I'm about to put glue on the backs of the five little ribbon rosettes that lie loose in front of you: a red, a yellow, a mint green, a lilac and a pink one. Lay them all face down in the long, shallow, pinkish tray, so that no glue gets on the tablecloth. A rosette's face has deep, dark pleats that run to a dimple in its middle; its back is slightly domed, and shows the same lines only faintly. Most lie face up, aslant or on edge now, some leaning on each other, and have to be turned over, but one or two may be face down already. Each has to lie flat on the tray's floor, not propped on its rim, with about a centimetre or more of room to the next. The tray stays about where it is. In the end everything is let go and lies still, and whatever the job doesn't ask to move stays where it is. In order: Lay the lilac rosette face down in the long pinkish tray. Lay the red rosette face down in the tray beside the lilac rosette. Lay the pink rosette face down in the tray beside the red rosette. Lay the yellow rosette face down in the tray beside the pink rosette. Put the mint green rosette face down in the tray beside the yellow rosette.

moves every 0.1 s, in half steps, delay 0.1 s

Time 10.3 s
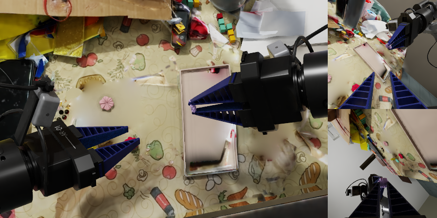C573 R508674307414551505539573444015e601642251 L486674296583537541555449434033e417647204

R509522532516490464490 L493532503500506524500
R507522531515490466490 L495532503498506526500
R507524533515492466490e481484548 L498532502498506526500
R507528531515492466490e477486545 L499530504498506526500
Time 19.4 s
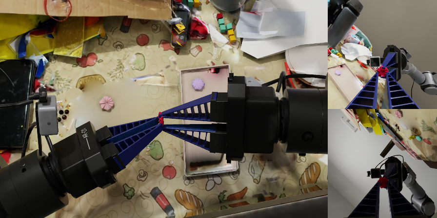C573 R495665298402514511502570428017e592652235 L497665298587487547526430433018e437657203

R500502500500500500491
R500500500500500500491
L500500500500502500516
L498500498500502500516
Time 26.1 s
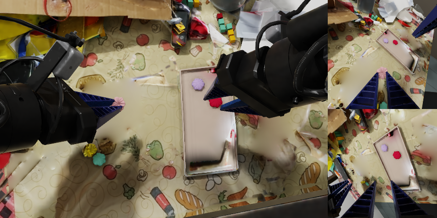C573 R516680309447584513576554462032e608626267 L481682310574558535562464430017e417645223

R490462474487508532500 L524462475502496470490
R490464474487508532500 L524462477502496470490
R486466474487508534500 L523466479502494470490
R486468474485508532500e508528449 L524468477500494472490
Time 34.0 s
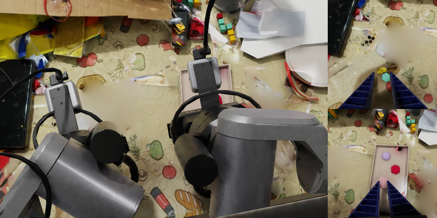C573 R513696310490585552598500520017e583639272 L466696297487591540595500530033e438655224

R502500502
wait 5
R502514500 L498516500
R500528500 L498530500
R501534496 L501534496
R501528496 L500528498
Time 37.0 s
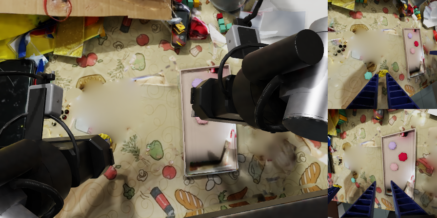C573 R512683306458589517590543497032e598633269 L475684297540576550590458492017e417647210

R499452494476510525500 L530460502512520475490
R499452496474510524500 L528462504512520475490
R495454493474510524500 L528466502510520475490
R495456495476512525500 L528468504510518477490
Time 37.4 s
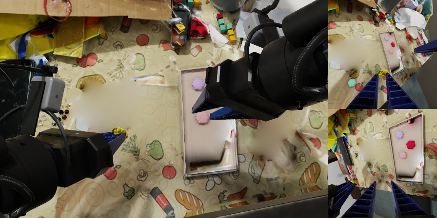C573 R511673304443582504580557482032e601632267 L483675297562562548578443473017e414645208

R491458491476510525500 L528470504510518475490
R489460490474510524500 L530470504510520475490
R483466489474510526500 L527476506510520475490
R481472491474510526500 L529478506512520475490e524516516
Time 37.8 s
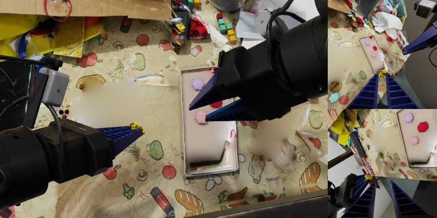C573 R508665301428570494567566466032e602634265 L490669297579546540561433457017e415646209

R481482491476508523500 L523484508510516477490e526518516
R482490495481508517500 L518490505507514481490
R486494496486506514500 L510494503504512486490
R492496499490504511500 L506496503501506492490
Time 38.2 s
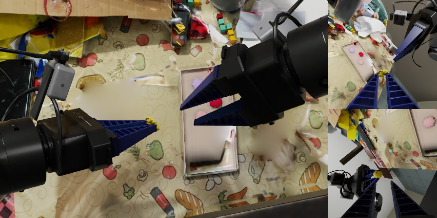C573 R504662299419558489556569453032e600637261 L495666298589532533545429447017e419648213

R492500501488504510500 L506496503503508490490
R490500499486506514500 L510494501506512487490
R490500499483506516500 L510496503506512485490
R492500499488504512500 L508498503504508488490
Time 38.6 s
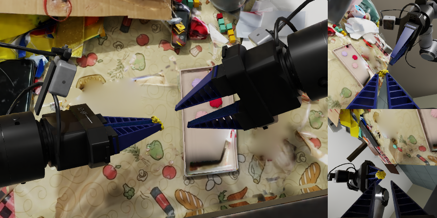C573 R503662298414549486548569446032e599640259 L497665298594523527535428440017e421649216

R494500501488504512500 L504500503504508488490
R494500501484506514500 L504498501506512485490
R498502502489504508500 L502500502503508490490
L499500504
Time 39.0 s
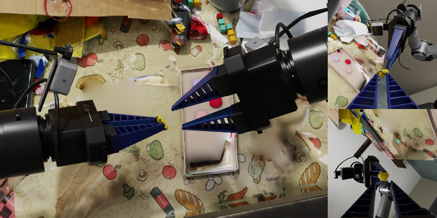C573 R501662298410541485542567439032e597642257 L498665298597514521525427436017e424650220

hold
hold
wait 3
R486506498
R474512496
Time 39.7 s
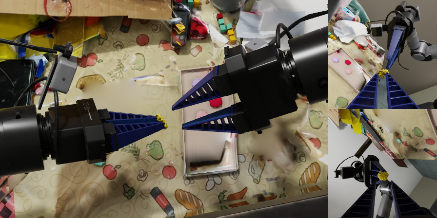C573 R501662299410541485541567439032e596643257 L497665298597514521525427436017e424650220

R473514494
R477512494
R484510496
R490508497
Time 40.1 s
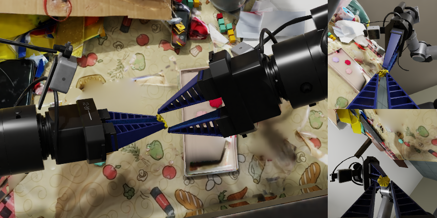C573 R496664297410541485541567439032e594644257 L497665298597514521525427436016e424650220

R494504499500500500475
R496502499500500500475
R500502500500500500487
R500502500500502500491
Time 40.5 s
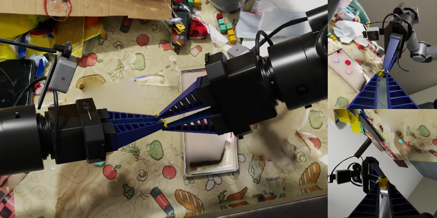C573 R495665297410541484541567439017e593644257 L497665298597514521525427436016e424650220

R500502500500502500491
R500502500500500498491
L500500500500500500518
L498500500500500500518
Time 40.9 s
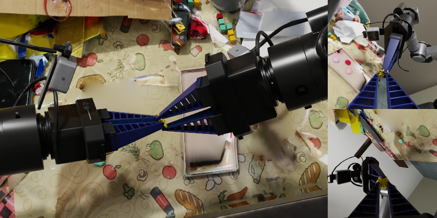C573 R495665297410541485541567438017e593645257 L497665298597514521525427436018e424650220

R504500501 L494500497500500500513
R508498501 L488500496
R518496503505498497490 L480502497499500506500
R524494504511498492490 L474502496500500512500
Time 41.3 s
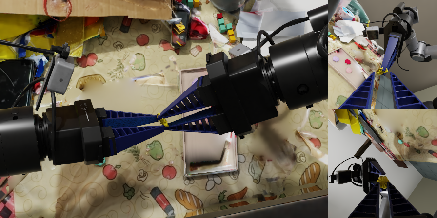C573 R497665298411542485542567439017e595643257 L496665297597515521525427437033e423649220

R528498504518496485490 L470504496501502518500
R532502505523494479490 L468506495502504525500
R534508505526494476490 L466510495504504527500
R534512505528492476490 L467514491504504529500
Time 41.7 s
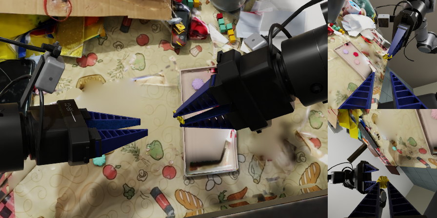C573 R502666299417554489551569449017e599640259 L490666297594528520534432436033e418646220

R532520503528492476490 L467522491502504529500
R530524502528492474490 L469522493504504529500
R526530500526492474490 L471528494502504529500
R526532500526492476490 L471530492502504529500
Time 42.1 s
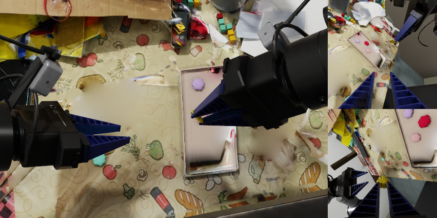C573 R510671301430572500568566468017e604636260 L482672295585549518547442433033e412641221

R524534500526492476490 L473534492502504529500
R522536499526492476490 L475534494502504529500
R518536499526492476490 L479534495502506529500
R518536499526492474490 L479534495504506529500
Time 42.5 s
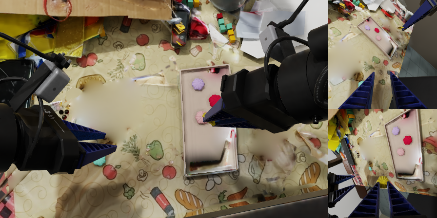C573 R515679302444582512580557484017e605635260 L477680294573566516557454431033e409638222

R515536496526492474490 L482534495504504529500e501498508
R512534498526492476490e489514494 L485534494502504529500e502500510
R509534495526492476490e485518492 L488532496502504527500
R507532495526492476490 L486532496502504529500
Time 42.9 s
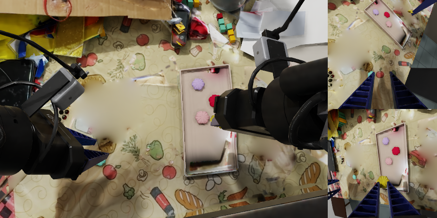C573 R518686303460587527591542498017e603636259 L473688293558580516563468429033e409637225

R505530493526490476490 L490528497502506529500
R503524494523492479490 L494524497502506525500
R499516492512494488490 L498514500502504514500
R501514496512496488490 L498512498500502514500
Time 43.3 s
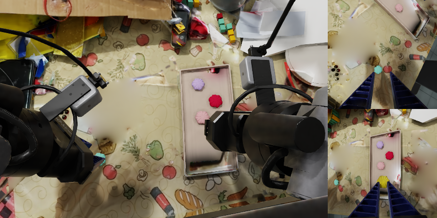C573 R519691302470587539595529509017e600639259 L471693293544588515565480427033e409636228

R504512503517496484490 L496512499501502518500
R499512494514494486490 L502512498502504516500
R499508496509496491490 L502506500500502510500
R499508496512496488490 L500506500502502512500
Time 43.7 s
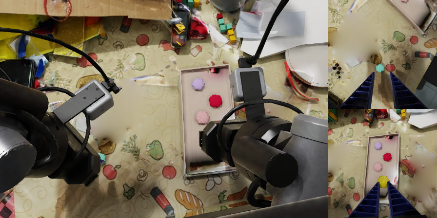C573 R520694302477585547597518514017e597641259 L470695292535593515566487426033e411637232

R500508502519496483490 L498510502503502519500
R499510496517496484490 L502508498501504518500
R501510496514496486490 L502504498502504516500
R500508498515496484490 L500504500502502516500
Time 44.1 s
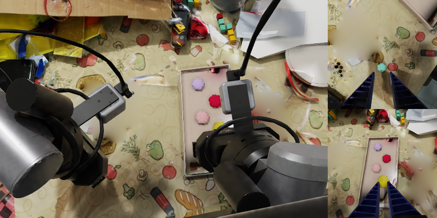C573 R520695303484581557598507517017e593643259 L470697292524596516567496425033e413637235

R500504498510498489490 L502502500500502510500
hold
hold
hold
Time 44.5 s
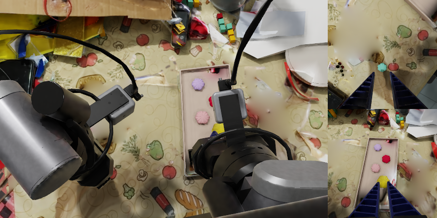C573 R520695303488578561598500519017e591645259 L470697292518597516566500425033e415637237

hold
R502516500 L498514500
R500530498 L498530500
R503534494 L500534498
R503528496 L500528498
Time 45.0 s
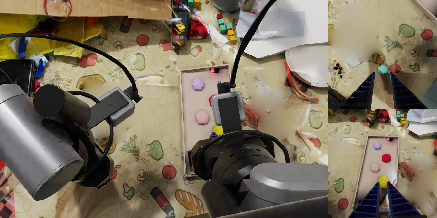C573 R520700303488578561598500519017e591645258 L470702293518597516566500425033e415638236

R502520498 L500518498
R502514498 L500512498
R500506498498500500514 L502506498500500500475
R500502498498500500511 L500504498500500500475
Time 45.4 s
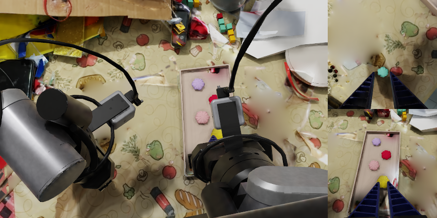C573 R520703302488579561598500519019e591646257 L470704293518597516566500425022e416639235

R500500500500500500508 L500502498500500500486
L500500500500500500494
L500500500500500500494
L500500500500500500494
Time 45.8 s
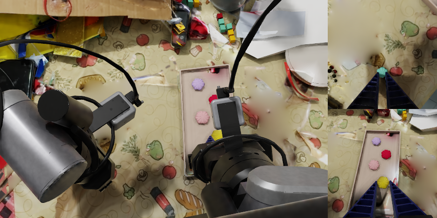C573 R520703302488579561598500519027e592645257 L470704292518597516566500425014e416638236

R502484502500496500500 L504484501
R505468505498494500500 L510466500
R521446519500488500506 L534446505e503480535
R534438529500482500506e556456515 L556440506e515478549
R543446537500482500500e567448510 L566454506
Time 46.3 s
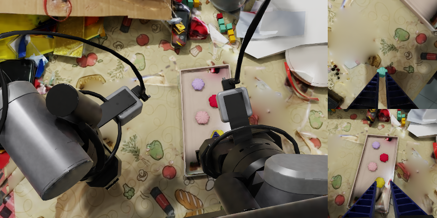C573 R524694305484580558596499528033e598639260 L475695293517597516567500426014e418637241

R547458537500484502500 L570468503
R547464535500484500500 L564476502
R549470536500484500500 L564484504e534482546
R551474538502484500500 L566492504e536478546
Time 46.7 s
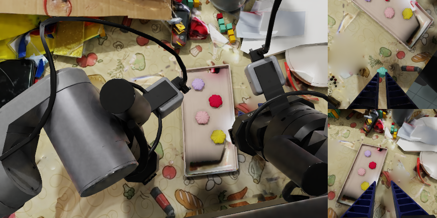C573 R532688310477581555592500539033e610628261 L488691293518597516566500425014e426636249

R553478538500486498500 L566494506
R553482536500486498500 L566500504
R551484538500486498500 L560506503
R546490531498488498500 L550508502e532482529
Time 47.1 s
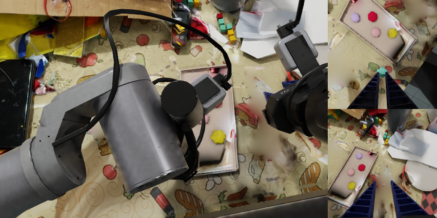C573 R542684317470581551587500550033e620614260 L502690293518597516566500425014e434633256

R527492522500492500500 L528504502e510474526
R523492520502492500500 L519506505
R524496516500490498500e511478492 L522512503
R526496518500492498500e509480493 L524512500
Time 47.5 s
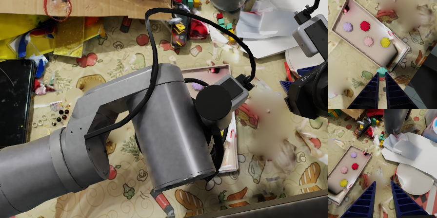C573 R548683321467581548582500557033e624605259 L509692294518597516566500425014e439631260

R518496515500494500500 L518510501e508486513
R518496513500494498500 L516508502e504482515
R513496508 L507506505
R511498508498496500500 L506508501
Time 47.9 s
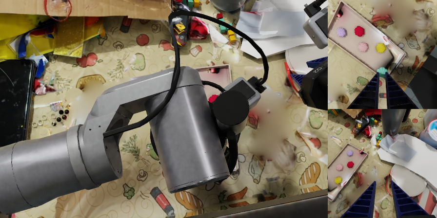C573 R551682324465581546579500561033e625601258 L512694294518597516566500425014e442629262

R509500505498492500500 L506510501
R513498510500492498500 L504510501
R511498508500494500500 L504512501e499492506
R509498505 L504508501e497490506
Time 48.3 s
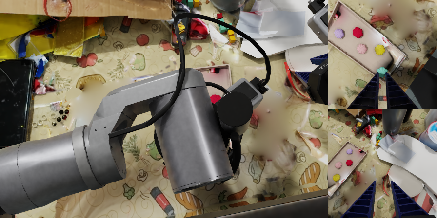C573 R553681325462582544576500565033e626599258 L514696293518597516566500425014e443629262

R506500501 L498502502
hold
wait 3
L500514500
L500528500
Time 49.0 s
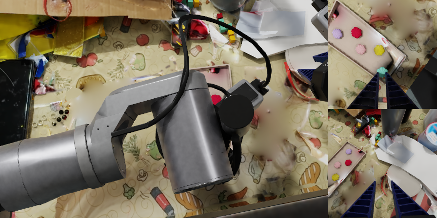C573 R554681326462582544576500565033e626598258 L514697294518597516566500425014e443629262

L498534498
L498528498
L498520500
L500512500
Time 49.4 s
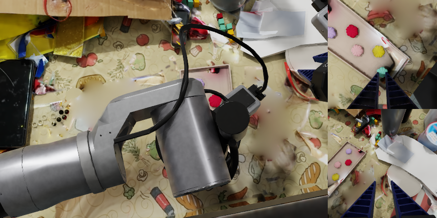C573 R554681325462582544576500565033e626598258 L513702294518597516566500425014e443631261

L500506500500500498514
L500504500500500498514
L498502500500500500510
hold
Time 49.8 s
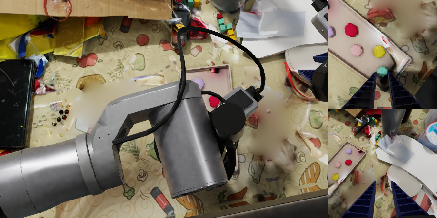C573 R554681325462582544576500565033e626598258 L513703294518597516566500425027e442631261

hold
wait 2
L498482500
L494464497
L482444497500500500512
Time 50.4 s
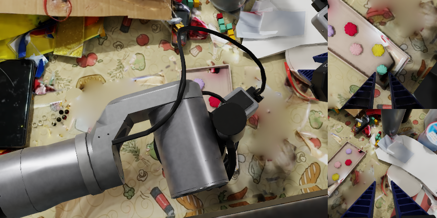C573 R554681325462582544576500565033e626598258 L513700293518597516566500425027e441630261

L471438492500500500512
L476452496502500498507
L469460491
L454458483
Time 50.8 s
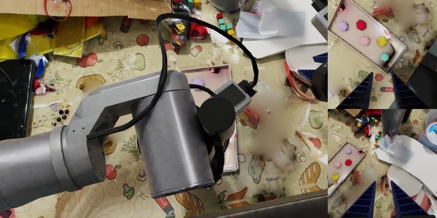C573 R554681325462582544576500565033e626598258 L507690291518597516565500424039e435626262

L456460485e452468499
L454466483e450466497
L450470484
L456474483
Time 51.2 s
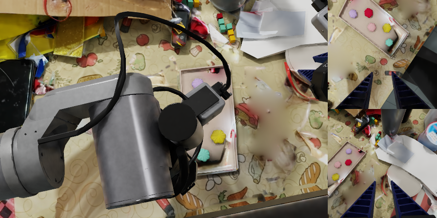C573 R554681325462582544576500565033e626598258 L496683287518597516566500425039e425621260

L477484490
L481488493
L475490490e472474496
L475490490e470472496
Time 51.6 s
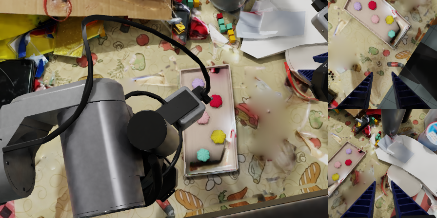C573 R554681325462582544576500565033e626598258 L491680285519597516566500425039e419618258

L481490493
L485492494
L488494498
L492496497
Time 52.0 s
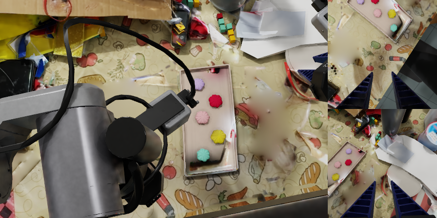C573 R554681325462582544576500565033e626598258 L488679284518597516566500425039e415615257

L492496497
L490496497e488484498
L490494497e488482498
L492496499
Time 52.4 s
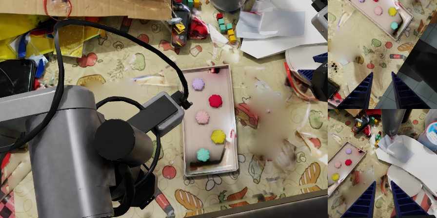C573 R554681325462582544576500565033e626598258 L485678283518597516566500425039e413614256

hold
hold
hold
hold
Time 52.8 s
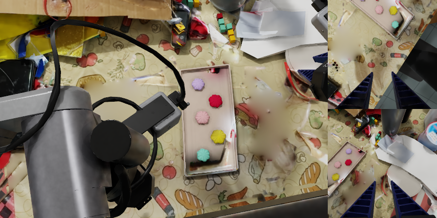C573 R554681325462582544576500565033e626598258 L485678283518597516566500425039e413613256

hold
hold
hold
hold
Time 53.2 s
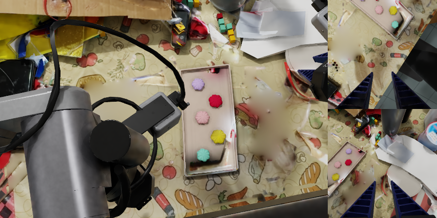C573 R554681325462582544576500565033e626598258 L485678283518597516566500425039e412613256

hold
hold
hold
hold
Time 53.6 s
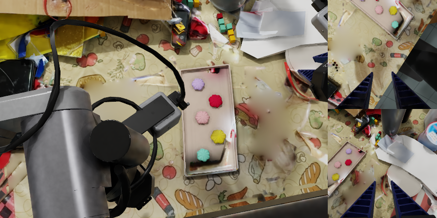C573 R554681325462582544576500565033e626598258 L485678283518597516566500425039e412613256

hold
hold
